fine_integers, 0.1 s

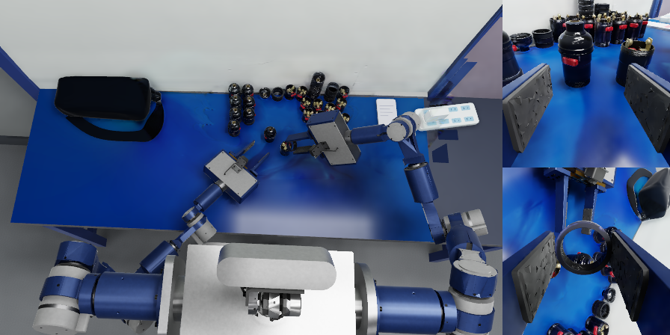R 436 -79 169, 10 74 -67, 51 54 67, 39. L 457 22 45, 75 -62 -24, -63 -77 1, 54. Camera 1 37 1297, 30 0 -95, 5 -100 1
43585,-7935,16914,-7902,-26453,-12205,3898,45654,2167,4490,20641,-7336,16107,5435

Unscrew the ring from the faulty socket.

43586,-7935,16914,-7902,-26453,-12205,0,46031,2285,4520,20670,-7346,16073,5384
